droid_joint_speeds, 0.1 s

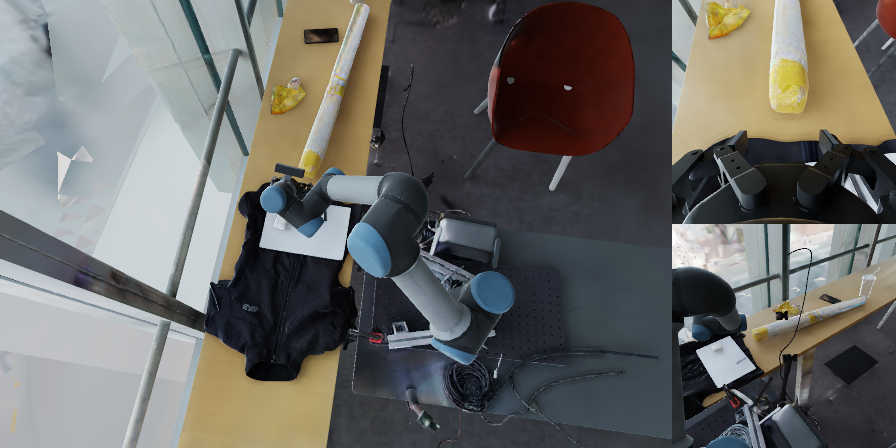R joints -207 -44 95 -155 -124 63, 623 -327 110, -6 -59 -81, -100 9 1, 85. Camera 379 297 1513, 6 -33 -94, -99 -17 0

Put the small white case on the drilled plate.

[-0.08, -0.14, -0.22, 0.80, 1.05, 0.08, 0.00]
